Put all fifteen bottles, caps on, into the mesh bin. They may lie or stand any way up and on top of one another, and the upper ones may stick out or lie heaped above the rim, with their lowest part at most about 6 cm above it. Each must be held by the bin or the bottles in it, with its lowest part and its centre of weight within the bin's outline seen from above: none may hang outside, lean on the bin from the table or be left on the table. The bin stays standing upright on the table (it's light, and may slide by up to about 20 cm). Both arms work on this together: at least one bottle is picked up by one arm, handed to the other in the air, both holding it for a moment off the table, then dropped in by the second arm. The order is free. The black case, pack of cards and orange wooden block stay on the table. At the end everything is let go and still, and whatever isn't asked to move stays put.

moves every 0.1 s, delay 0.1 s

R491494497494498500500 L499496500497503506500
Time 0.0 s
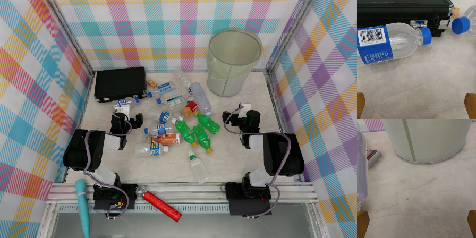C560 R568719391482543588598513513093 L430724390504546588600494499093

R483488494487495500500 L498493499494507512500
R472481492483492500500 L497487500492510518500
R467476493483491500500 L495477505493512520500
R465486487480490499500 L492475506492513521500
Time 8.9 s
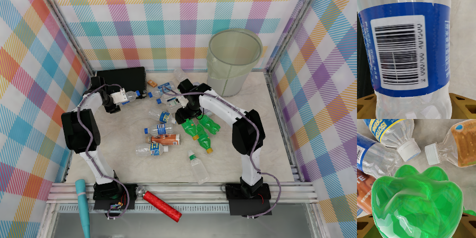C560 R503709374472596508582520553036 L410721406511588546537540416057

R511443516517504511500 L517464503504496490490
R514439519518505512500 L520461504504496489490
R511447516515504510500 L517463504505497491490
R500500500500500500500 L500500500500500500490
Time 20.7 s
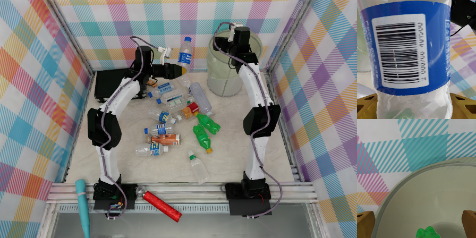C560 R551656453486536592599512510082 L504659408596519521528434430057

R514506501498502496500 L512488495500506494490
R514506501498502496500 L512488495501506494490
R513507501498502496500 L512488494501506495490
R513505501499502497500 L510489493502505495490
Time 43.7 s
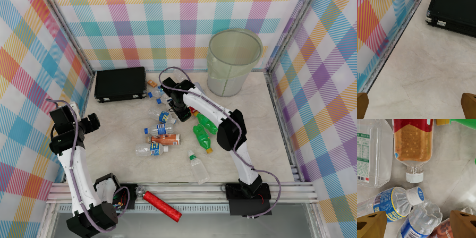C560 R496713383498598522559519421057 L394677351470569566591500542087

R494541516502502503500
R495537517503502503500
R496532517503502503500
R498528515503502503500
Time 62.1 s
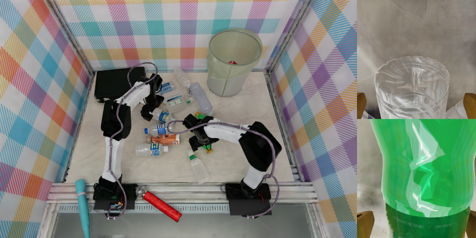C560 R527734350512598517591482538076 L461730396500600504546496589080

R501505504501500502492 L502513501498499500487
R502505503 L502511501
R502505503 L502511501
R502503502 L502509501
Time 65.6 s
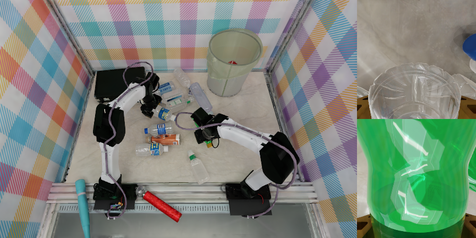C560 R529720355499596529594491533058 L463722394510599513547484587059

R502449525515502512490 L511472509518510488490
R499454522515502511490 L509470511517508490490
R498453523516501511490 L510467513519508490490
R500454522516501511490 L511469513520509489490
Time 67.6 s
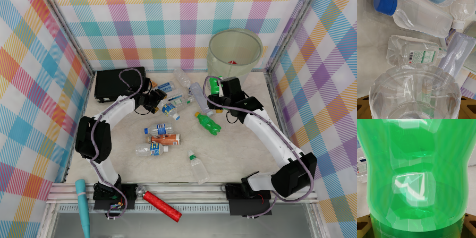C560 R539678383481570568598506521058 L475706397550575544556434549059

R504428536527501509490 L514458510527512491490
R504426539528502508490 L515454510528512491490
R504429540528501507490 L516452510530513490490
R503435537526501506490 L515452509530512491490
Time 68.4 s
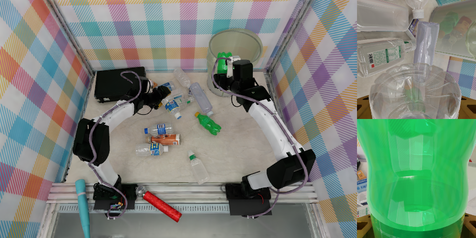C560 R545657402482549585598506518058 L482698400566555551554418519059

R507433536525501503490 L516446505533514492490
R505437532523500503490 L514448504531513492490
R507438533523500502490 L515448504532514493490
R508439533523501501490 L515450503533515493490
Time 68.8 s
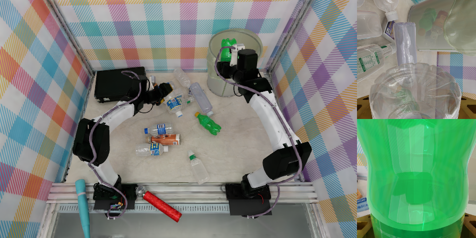C560 R547649411483542589598505517058 L486691402574543552550414499059

R506444528521501502490 L512456502529512494490
R507446530520501501490 L514456503530513494490
R508447533519500501490 L516457503532514495490
R509448540517501500490 L518456504535515495490
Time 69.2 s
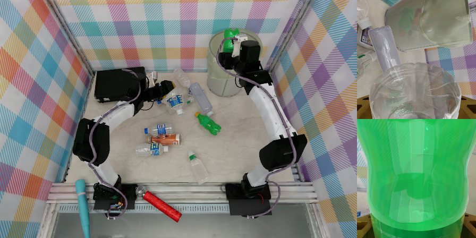C560 R550643421484535592599503516058 L490684402581531550545413479059

R509455542515501499490 L520453505537516494490
R505468539511500499490 L521447505540516494490
R503481536507500499490 L521442504541516493490
R501493534503500499490 L521442501542516493490
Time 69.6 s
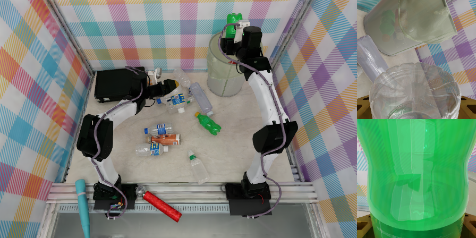C560 R552638437487531594599501514058 L495678405589516543537420453059

R500500532502500499490 L520443500542516493490
R499507527502499499490 L520447498542515494490
R498512523502499499490 L521449496541515494490
R499500514504499500490 L515457493534511495490
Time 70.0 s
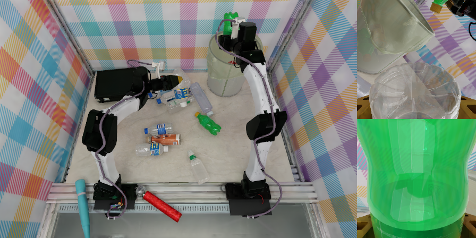C560 R552647445487537592599500514058 L500670408593504535528432433059

R499496511506500500490 L515459491532511495490
R499492509508500501490 L514462490531510496490
R499492510509500501490 L515463492531509496490
R499491510510500501490 L512469491526507496490
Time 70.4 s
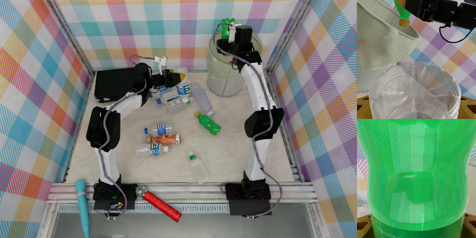C560 R551656447487543589599500514058 L503664408596496526520446419059

R499489509511500501528 L511472491524506496490
R499485509512500501528 L510474491522506496490
R499483508512500501521 L509475492522505496490
R499478507513500501500 L508476492521505496490
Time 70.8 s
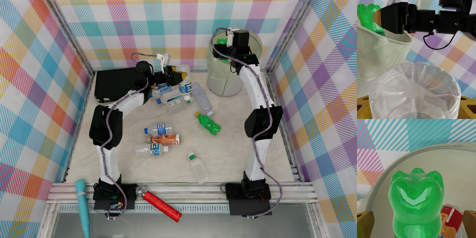C560 R551661448487545588599500514084 L505662408597493522516452414059

R499476507514500501500 L508476492520505496490
R499476506513500501500 L508476492520504496490
R500475505513500501500 L508477492519504496490
R500477503512500501500 L508478491518504497490
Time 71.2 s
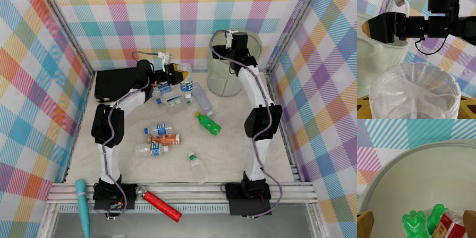C560 R551663449487543589599500514084 L507660408598491518513458410059

R500477502511500501500 L506480492517503497490
R501477500510500501500 L505482492515502497490
R501477498508500501500 L504484492513501497490
R501477498508500501500 L504484492513501497490
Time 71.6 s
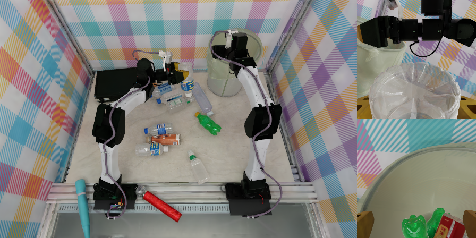C560 R551663450487541590599500515084 L507659408598490516511461409059

R501477497508500501500 L504484493513501497490
R501477497508500500500 L503485493511501497490
R501477498507500500500 L501487495509500497490
R501478499507500500500 L499490497506500498490
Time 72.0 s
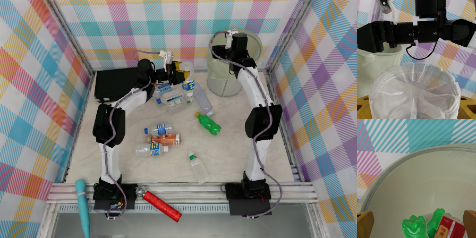C560 R551663450487540591599500515084 L509656406598488514509468406059

R501479500507500501500 L499494499504500499490
R501479500506500501500 L499497500
R501482500505500501500 L499498500
R500489501504500500500
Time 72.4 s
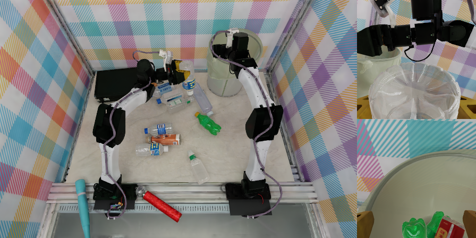C560 R551659450486536592599499515084 L509655406598486513509472404059

R500493501
R500496501
hold
hold
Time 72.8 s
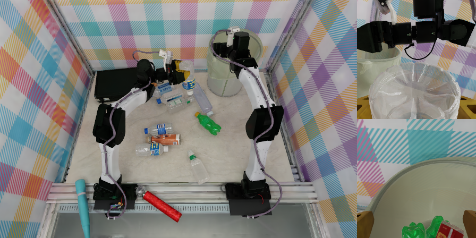C560 R551658450486534593599499515084 L509655406598486513509472404059

hold
R500493487499499500500
R500485473500498501500
R500487474
R497490470499495501500
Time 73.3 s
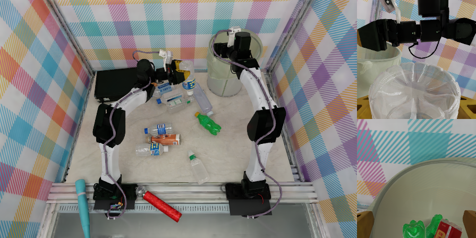C560 R552653444486533593599499516084 L509655406598486513509472404059

R494497469498492500500
R490511465495489500500
R487513463496487500500
R484512463497484501505
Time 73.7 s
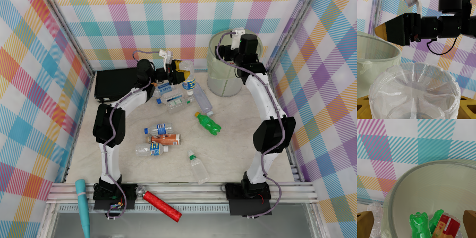C560 R550650433478533592597500523084 L509655406598486513509472405059

R482510463499482501505
R480510464501479502500
R479512464501477502500
R477515465500475502500
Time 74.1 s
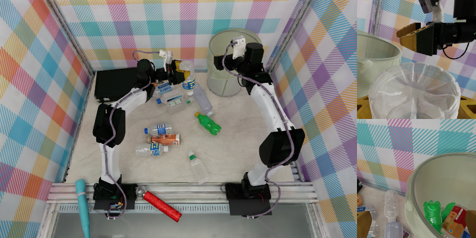C560 R546650420462532587592501540088 L509655406598487513509471405059

R476517465499473503500
R474521465498472503500
R473525464496472503500
R472527464495472504500
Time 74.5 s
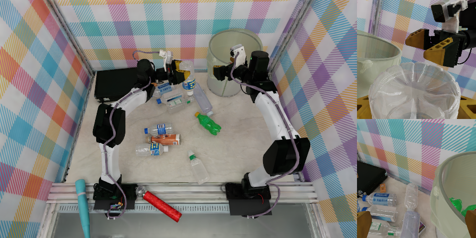C560 R541653409442530575580503560088 L509655406598487513509471405059

R472526465494473505500
R479522473495479504500
R481520476495481504500
R483519478495483504500
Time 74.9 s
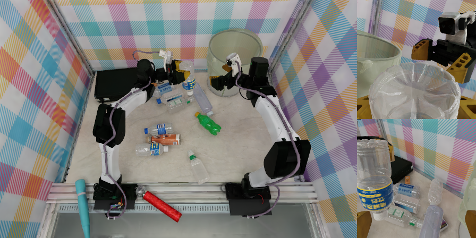C560 R535657401426529561565507576088 L509655406598487513509471405059

R484520479495484504500
R486519482495486504500
R487518485494487504500
R488516488494488504500
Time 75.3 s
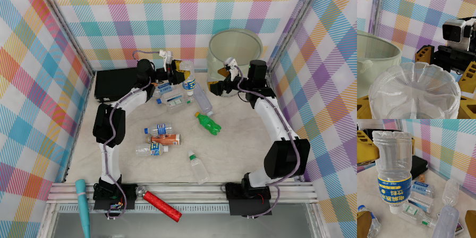C560 R531659395417526550554510584088 L509655406598487513509471405059

R489517490494489503500
R489520492493489503500
R489523493492489503500
R488525495491489503500
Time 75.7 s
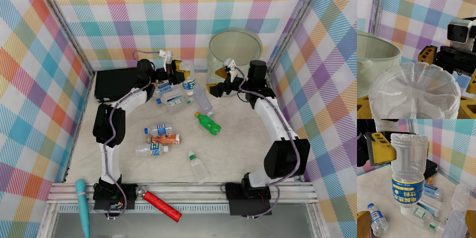C560 R530658393413524544547509588088 L509655406598487513509471405059

R490526497491491502500
R493525500491494501500
R494523500491496501500
R495522500491496501500
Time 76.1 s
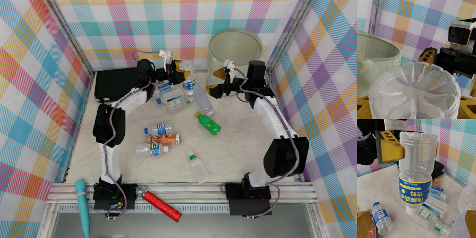C560 R528659392411523540543510590088 L509655406598487513509471405059

R495522501491497501500
R495523501491497501500
R496521501492498500500
R497515499493498500500
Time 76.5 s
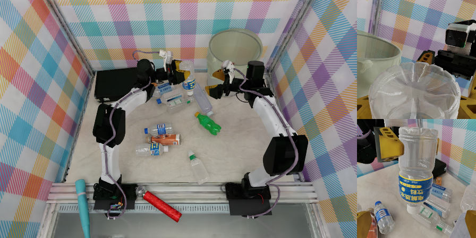C560 R528662393411524538542513590088 L509655406598487513509471405059

R498510498495499500500
R499507497496499500500
R499505498497500500500
R499504498
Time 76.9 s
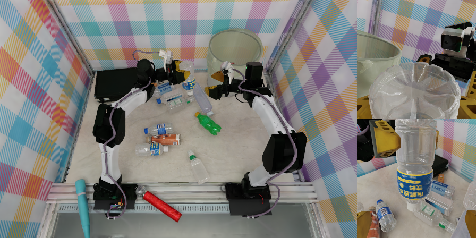C560 R528664393410525536541516590088 L509655406598487513509471405059

R500503499
hold
hold
hold
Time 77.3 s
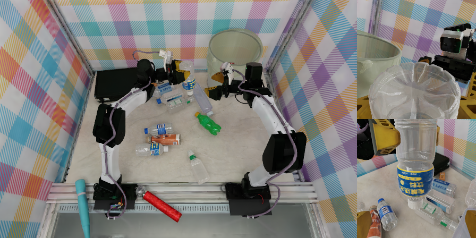C560 R528665392410525536541517590088 L509655406598487513509471405059

hold
R490506501498505500500
R481512501497509501500
R473513506498511502500
R472500514502513503500
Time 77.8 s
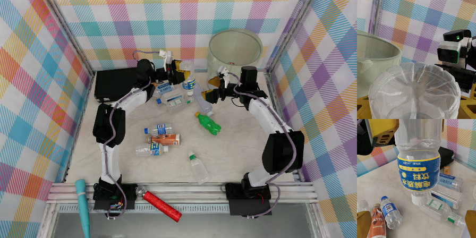C560 R520675390411530534542527586088 L509655406598487513509471405059

R474485523507511503500
R475484527508507504500
R476489528507504503500
R478490528507503502500
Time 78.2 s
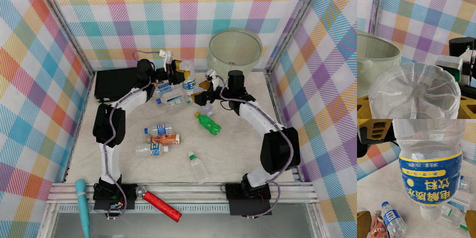C560 R511678393411530535544529585088 L509655406598487513509471405059

R481482524509502502500
R488475520511502503500
R491475519510502503500
R491478518509502503500
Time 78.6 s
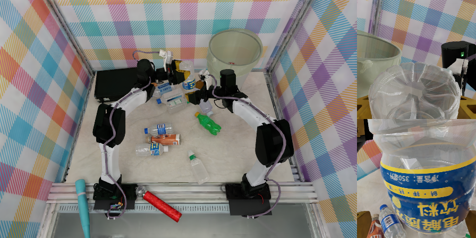C560 R507678395411529534542528586088 L509655406598487513509471405059

R490480517509502502500
R489481516509502502500
R490481516509502502500
R491480517509502502500
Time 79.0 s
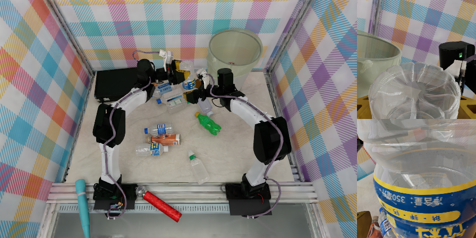C560 R504679396410529532540528587088 L509655406598487513509471405059

R491480517509502502500
R493480516509503502500
R496480514509503502489
R498479514508504502489
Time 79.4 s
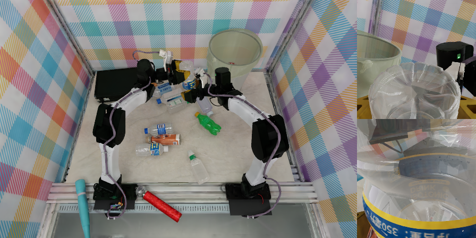C560 R502679397410529531539528588081 L509655406598487513509471405059

R499479514509504502494
R498479514509504502500
R498479514508503502500
R499482512507503502500
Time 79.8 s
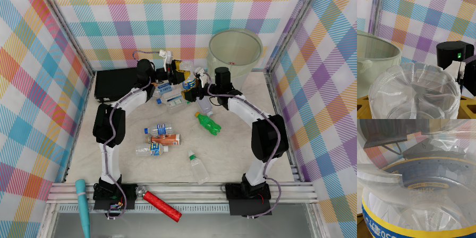C560 R502677399410527533540525588078 L509655406598487513509471405059

R499488507505502502460
R500496503502501501460
R499498499500499501478
R499499498500499501478
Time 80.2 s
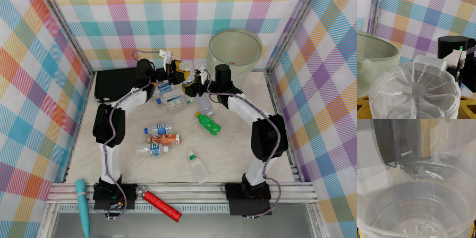C560 R502675401411525537542522588060 L509655406598487513508471405059

R499499498500499501479
R499499498
R499499498
hold
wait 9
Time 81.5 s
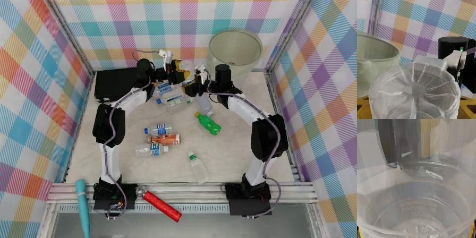C560 R502674401410525537542522588060 L508655406598486513509471405059

hold
hold
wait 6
L500501501500499500531
L500501500500500500531
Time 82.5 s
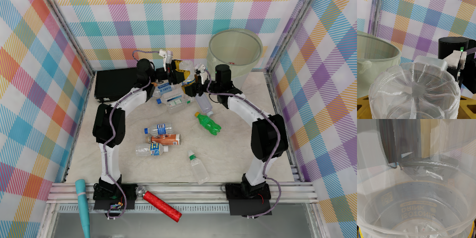C560 R501674400410524535541523588060 L508655406598486514510472405077

L500502500500500500524
R503502504 L500502498
R504502506501503498490 L501502498
R504502506501504498490 L501502498
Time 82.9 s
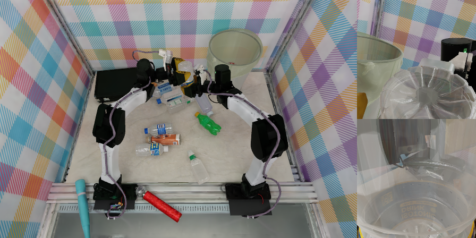C560 R501674399409524533539524589060 L508655407598486515510472404089

R504502505501503498490 L487504496
R504502505501503498490 L474506494
R513491508503510497490 L465507491
R522479510505516496490 L459499490
R522476507506515497490 L469490488502503499500
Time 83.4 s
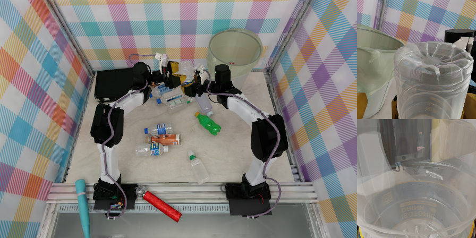C560 R502674401411525539544522587060 L500660407598488517512470406089

R528469508506516497490 L481487487500498501500
R534469513505517497490 L489489488498493504500
R533477515502517497490 L494493490496492505500
R535473518502517497490 L493498498495488508500
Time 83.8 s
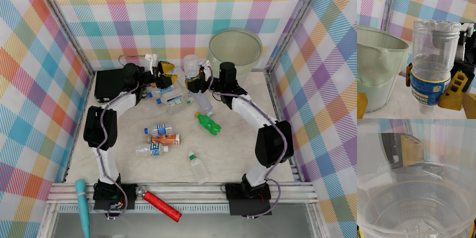C560 R509666404418524552556516581060 L493656405597489522518471406089

R535465518503517497490 L491507504493485511500
R531461515504515498490 L492514505492486512500
R534457515504515498490 L490517505491486514491
R535457516503516498490 L489519505491486516491
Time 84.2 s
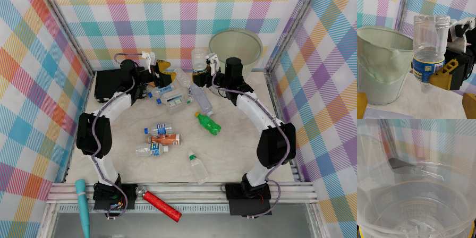C560 R517660409427526563567514573060 L490655406594498535533471410086

R531463514502514498490 L490517504492489515495
R533465516501514498490 L488513503494489517492
R535469517499514498490 L486507503495490518492
R530475515499512498490 L487501501497492515495
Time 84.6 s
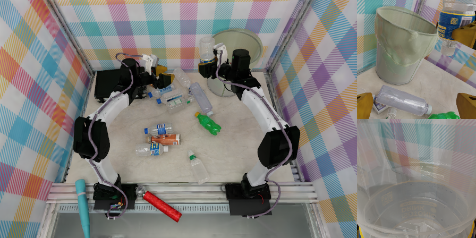C560 R525649414436525572576510564060 L487663408587517546549470418074

R532480519497513498490 L485502499498493517492
R533490523493513497490 L482507499497493520492
R528497521493511498490 L485505499497495516500
R532499522493512498490 L483510498497496519491
